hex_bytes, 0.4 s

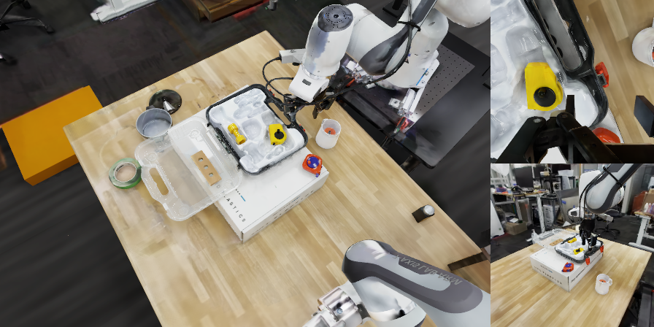R 173 810 572, -3 100 0, 99 3 14, 63. Camera 1027, 0 89 46, 100 0 0

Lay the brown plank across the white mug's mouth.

77E5A97D78128016E04C0
